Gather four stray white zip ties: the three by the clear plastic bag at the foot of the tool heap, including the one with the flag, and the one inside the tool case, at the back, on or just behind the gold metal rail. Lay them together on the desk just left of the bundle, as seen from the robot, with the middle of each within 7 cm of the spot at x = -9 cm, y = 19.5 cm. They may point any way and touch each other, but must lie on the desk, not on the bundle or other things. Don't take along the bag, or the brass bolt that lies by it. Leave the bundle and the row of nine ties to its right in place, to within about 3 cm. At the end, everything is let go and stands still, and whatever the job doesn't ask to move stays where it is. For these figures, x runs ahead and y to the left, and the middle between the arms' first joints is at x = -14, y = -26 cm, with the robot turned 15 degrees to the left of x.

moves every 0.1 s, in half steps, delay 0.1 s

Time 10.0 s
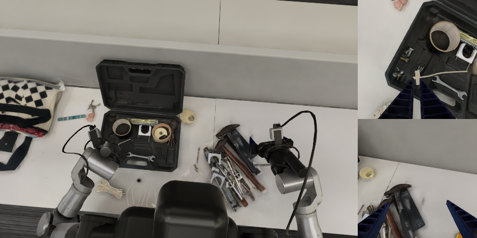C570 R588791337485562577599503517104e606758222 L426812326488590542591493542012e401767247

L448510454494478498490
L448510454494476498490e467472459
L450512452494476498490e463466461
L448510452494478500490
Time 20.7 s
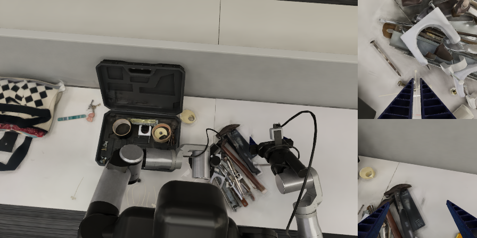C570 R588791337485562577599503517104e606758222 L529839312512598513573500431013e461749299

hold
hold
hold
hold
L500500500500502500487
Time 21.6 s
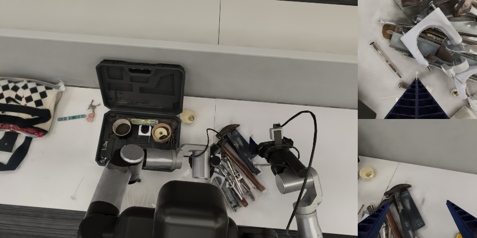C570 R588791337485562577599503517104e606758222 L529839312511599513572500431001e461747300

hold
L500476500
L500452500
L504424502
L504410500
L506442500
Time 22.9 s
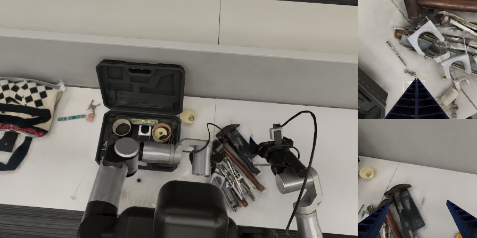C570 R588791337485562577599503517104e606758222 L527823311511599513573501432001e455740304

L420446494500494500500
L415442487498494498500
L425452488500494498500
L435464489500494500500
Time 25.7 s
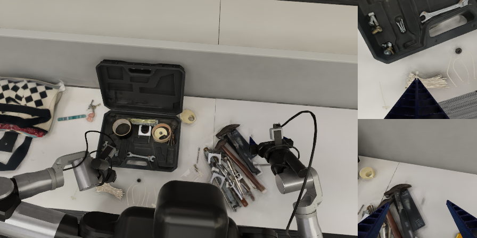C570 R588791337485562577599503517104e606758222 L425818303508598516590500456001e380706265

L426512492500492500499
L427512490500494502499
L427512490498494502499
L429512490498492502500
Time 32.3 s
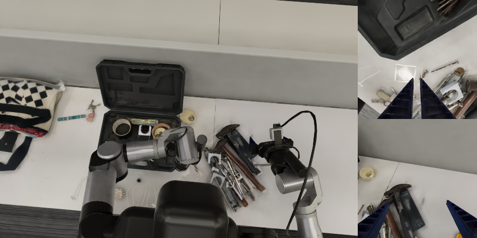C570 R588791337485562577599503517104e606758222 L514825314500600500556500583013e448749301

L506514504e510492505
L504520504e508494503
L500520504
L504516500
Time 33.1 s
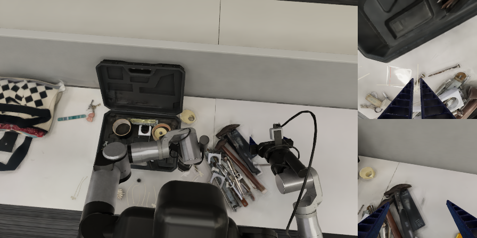C570 R588791337485562577599503517104e606758222 L515830315500600500555500583013e451750301

L502510500
L500510500
L500506500
hold
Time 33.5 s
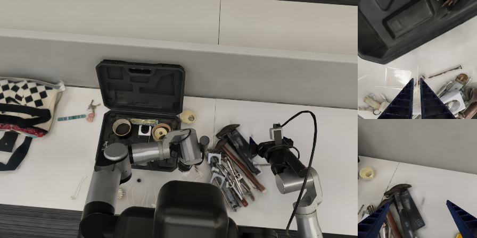C570 R588791337485562577599503517104e606758222 L516832315500600500555500583013e451750300

hold
hold
L500512500500504500500
L502520500
L500522500500504502500
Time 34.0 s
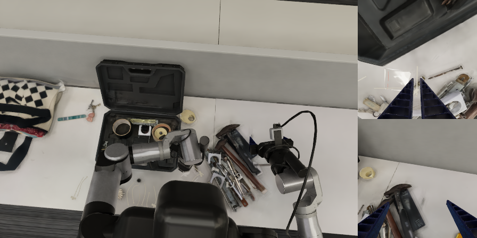C570 R588791337485562577599503517104e606758222 L516834315500600500557500582013e452751300

L500512500
L498510500
L500512500
L500512500
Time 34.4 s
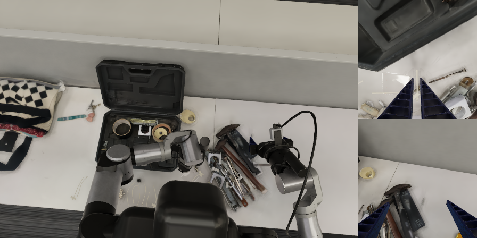C570 R588791337485562577599503517104e606758222 L516837315500600500558500581013e453752299

L500510500
L498510500
L500510500
L500508500
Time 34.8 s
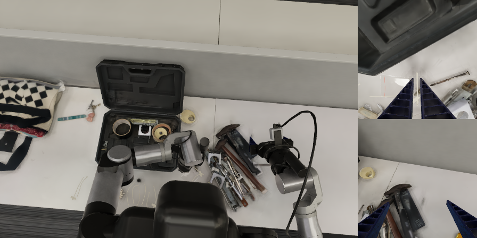C570 R588791337485562577599503517104e606758222 L516839315500600500558500581013e453752299

Le500492506
Le500490506
L498498504
hold
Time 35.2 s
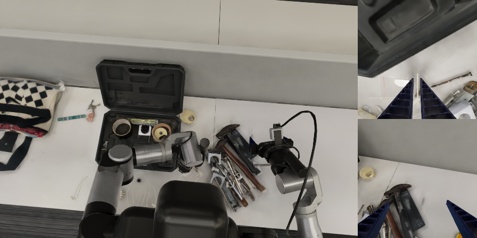C570 R588791337485562577599503517104e606758222 L516839315500600500558500581013e454751299

hold
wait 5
L500500500500502500486
L500500500500502500486
hold
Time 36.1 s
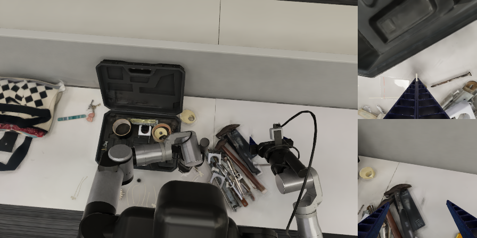C570 R588791337485562577599503517104e606758222 L516839315500600500558500581001e453751299

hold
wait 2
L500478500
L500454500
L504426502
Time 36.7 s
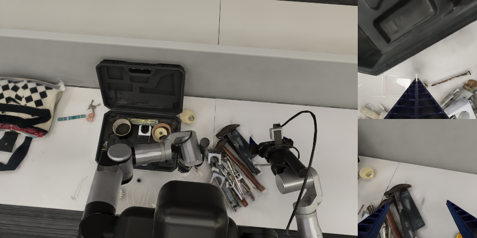C570 R588791337485562577599503517104e606758222 L515835315499600500559501581001e453749300

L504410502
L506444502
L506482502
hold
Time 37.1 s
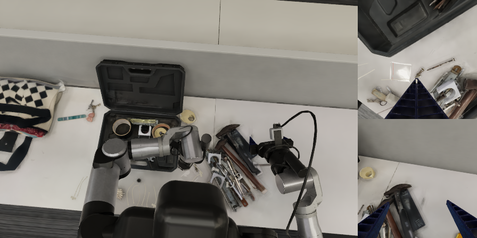C570 R588791337485562577599503517104e606758222 L516824315500600500559500581000e451745303

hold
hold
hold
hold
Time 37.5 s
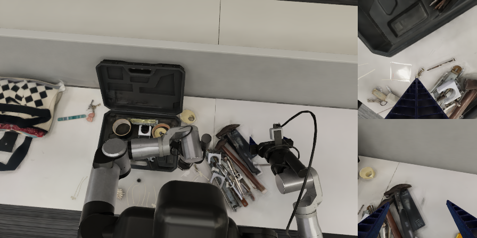C570 R588791337485562577599503517104e606758222 L516824315499600500559500581000e451745303

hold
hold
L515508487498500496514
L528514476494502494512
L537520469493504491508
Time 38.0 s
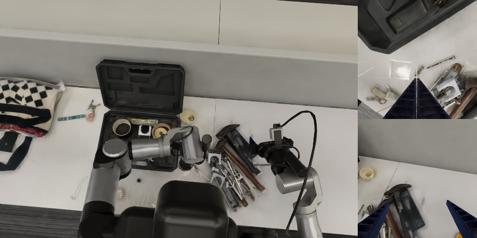C570 R588791337485562577599503517104e606758222 L519825313502600498560500580011e452746302

L539524467493502491500
L537524469493502491500
L528520474494504494500
L520518480496502496500
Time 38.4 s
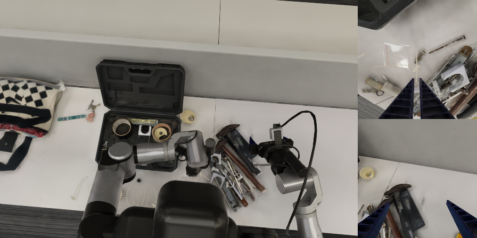C570 R588791337485562577599503517104e606758222 L527828306509599493562500579012e455749300

L511512487
L507510491498500498500
L511510491496500496500
L511510491
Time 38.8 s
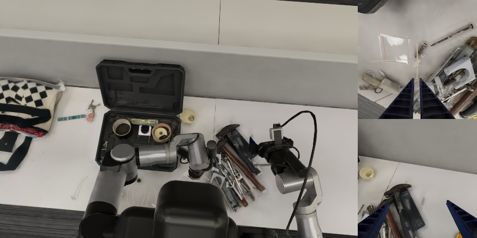C570 R588791337485562577599503517104e606758222 L530830304511599491562500578012e457750299

L509508493e506492502
L507508493498502498500e504490504
L504508498
L502508498
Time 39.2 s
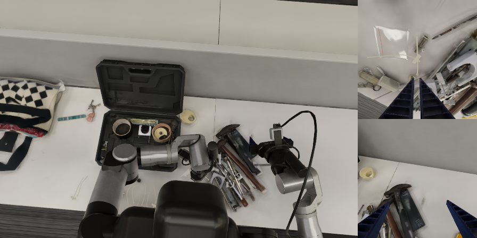C570 R588791337485562577599503517104e606758222 L532831302512599490563500578012e458750299

L506506494498500498500
L504506496
L500504498
hold
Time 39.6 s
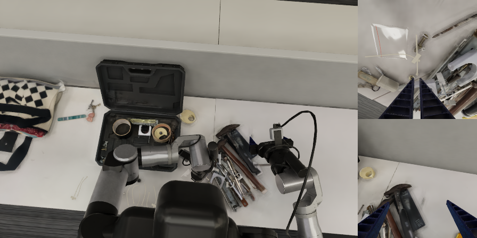C570 R588791337485562577599503517104e606758222 L533832301513599489563500578012e458750299

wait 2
L500506500
L500510500
L500512500
L498514500
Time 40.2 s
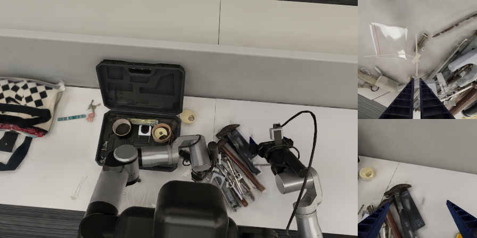C570 R588791337485562577599503517104e606758222 L533833301514598489563500578012e459751298

L498512500
L498512500500502500500
L498512500e504492504
L498514500e506490504
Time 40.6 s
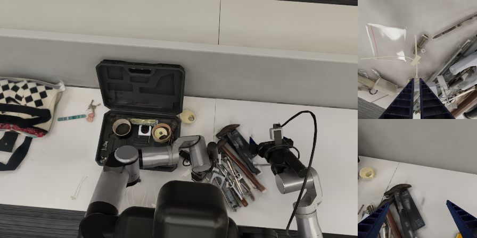C570 R588791337485562577599503517104e606758222 L534835301514598488563500578012e459751298

L496512506
L498512504
L500510500502502502500
L498512500
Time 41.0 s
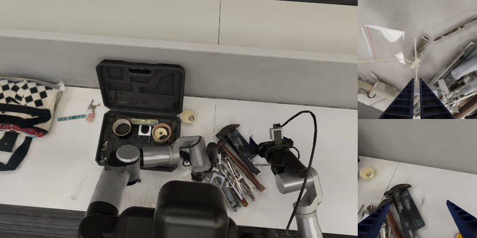C570 R588791337485562577599503517104e606758222 L533837301514598489563500577012e460750298

L498512502
L498512502
L498512500
L498512500
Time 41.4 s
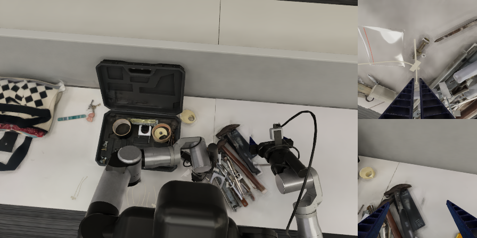C570 R588791337485562577599503517104e606758222 L534839301513599489564500577012e461751298

L498510502
L498508500e502492504
L498508500e502490506
L500500500500500500500
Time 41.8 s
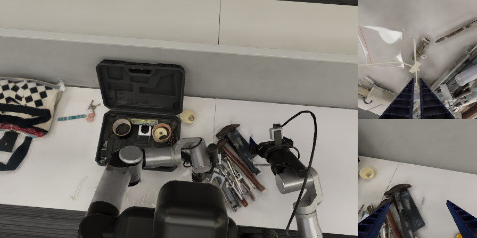C570 R588791337485562577599503517104e606758222 L534840301513598489564500577012e461751298

hold
hold
hold
L500500500500500500488
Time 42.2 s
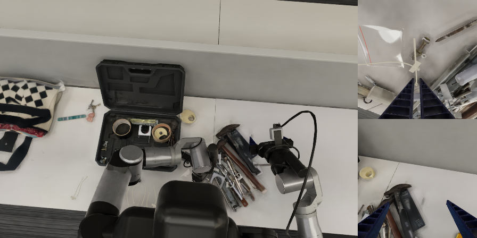C570 R588791337485562577599503517104e606758222 L534840301514598489563500577012e461750298

L500500500500502500488
hold
hold
hold
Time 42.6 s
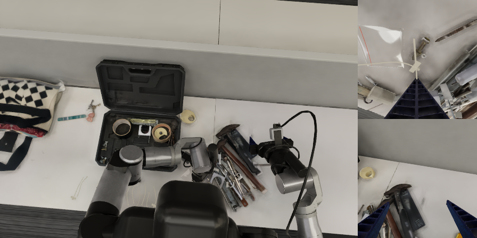C570 R588791337485562577599503517104e606758222 L534839301513598489564500577001e461749299

hold
L500478500
L500454500
L502426500
L504410500
L506442500
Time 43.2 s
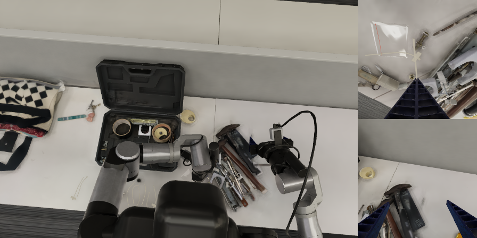C570 R588791337485562577599503517104e606758222 L533827301513598488564501577001e459745301

L504482500
hold
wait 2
L468480499500508500499
L436458499500518500499
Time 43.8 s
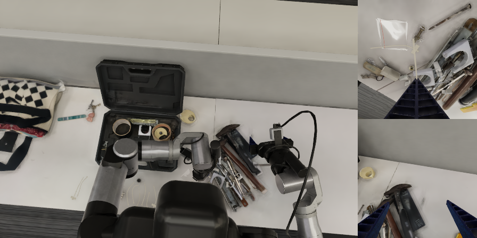C570 R588791337485562577599503517104e606758222 L531823301513598488566500575001e455742304

L418444501500522500499
L416440497500526498499
L426450500502524498499
L438460499502520500499
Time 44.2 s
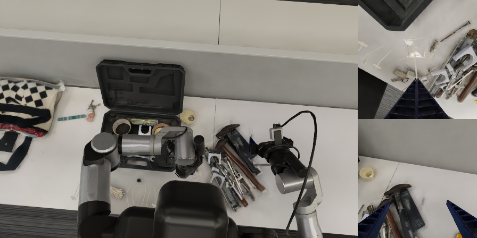C570 R588791337485562577599503517104e606758222 L514812301511598486578500563001e441737307

L464476499500512500499
L462484501500510498499e464502495
L444486500500516498499e449502490
L432494501500516500499
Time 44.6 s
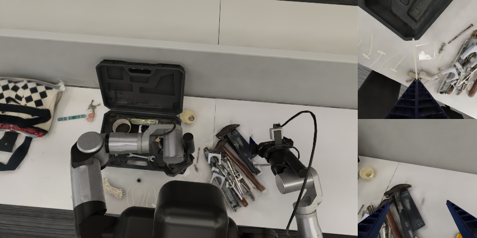C570 R588791337485562577599503517104e606758222 L503808301509599486584500554001e431734306

L434498499500516500499
L432504499500516500499
L432508499500516500499
L434510499500516500499
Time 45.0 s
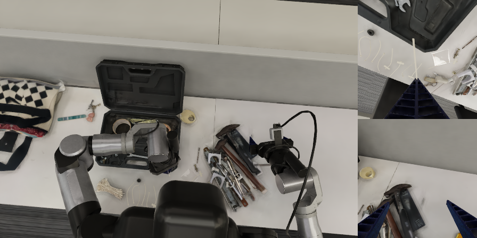C570 R588791337485562577599503517104e606758222 L488809301507599485590500543001e419732303

L434508499498516500499
L432508497498516500499
L434510499500514500499e448500470
L434510499500516500499e450502468
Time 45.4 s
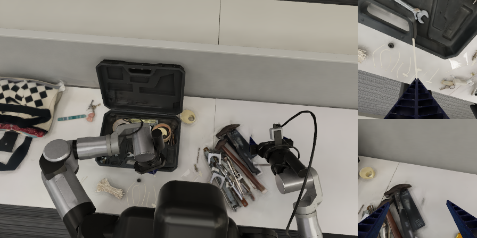C570 R588791337485562577599503517104e606758222 L474811301505599484595501532001e408730298

L432510499500516500499
L432508501500514500499
L434508501500514498499
L434508499500516498499
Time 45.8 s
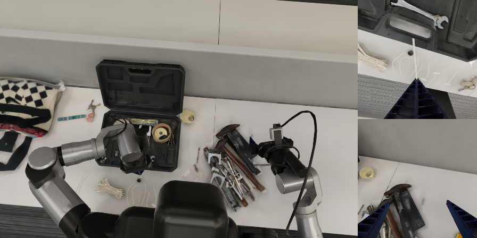C570 R588791337485562577599503517104e606758222 L459813301503599483598500520001e399728291

L432510495500516500499
L434510493500516500499
L433510491500516500499
L433510489500514500499
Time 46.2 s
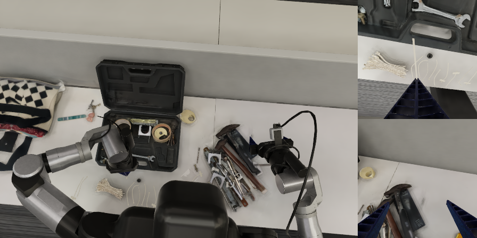C570 R588791337485562577599503517104e606758222 L443815300501599483600500506001e390723283

L431510484500514500499
L431510482500516502499e471486462
L433512481500516502499e475486462
L435510481500516500499
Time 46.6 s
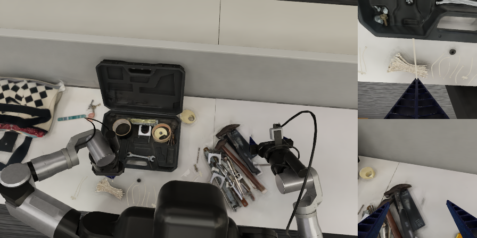C570 R588791337485562577599503517104e606758222 L430816297499599483600500495001e385719277

L433510479500516500499
L434510475498516500499
L436510473498516500499
L436510473500514502499
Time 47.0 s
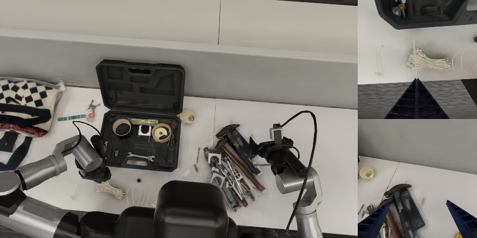C570 R588791337485562577599503517104e606758222 L415818292497599483598500481001e381712269

L434512471500514502499
L434512471500516500499
L432512472500516500499
L436522475500514502499
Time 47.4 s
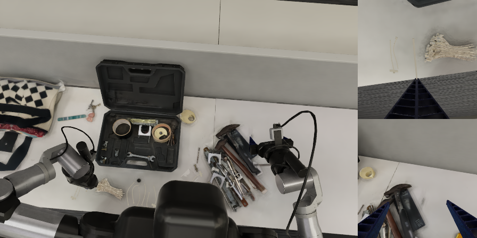C570 R588791337485562577599503517104e606758222 L403820287495599484595500470001e379708264

L444534475500512502499
L465546483498508502499
L481550492
L494544498
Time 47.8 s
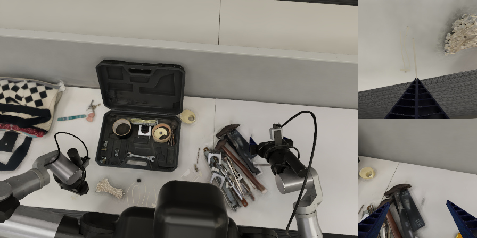C570 R588791337485562577599503517104e606758222 L396829284493599484593500464001e379709263

L494524498
L498520498
L498524500
L498524498
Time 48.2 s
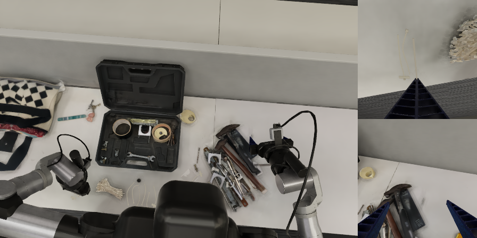C570 R588791337485562577599503517104e606758222 L396834284493598484593500464001e379713264

L496518500
L498514500
L498514500
L498514498
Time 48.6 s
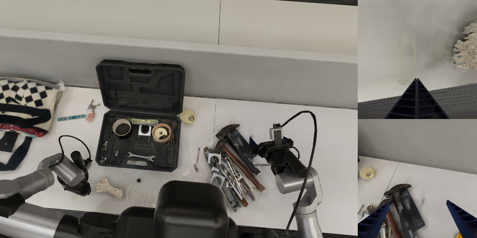C570 R588791337485562577599503517104e606758222 L396837284493598484593500464001e379716265

L498512498
L498510500
L498510500e499512492
L498506500e497510492
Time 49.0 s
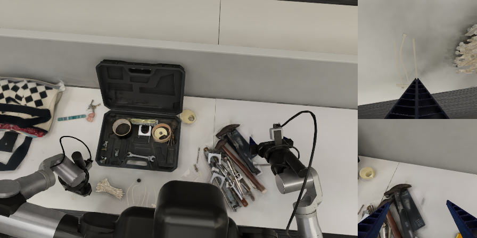C570 R588791337485562577599503517104e606758222 L396839284493598484593500464001e379718265

hold
hold
hold
hold
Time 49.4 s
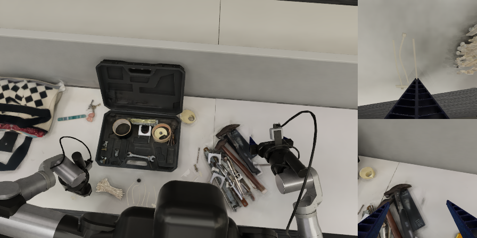C570 R588791337485562577599503517104e606758222 L395839284493598484593501464001e379719264

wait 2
L500500500500500500514
L500498500500500500511
L500464500500500500507
L500428500
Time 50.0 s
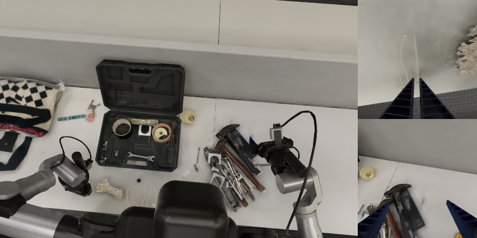C570 R588791337485562577599503517104e606758222 L395836283493598483593500464012e379716263

L523414512502502498500
L549414520504504496500
L572424530506506496500
L584434533506506496500
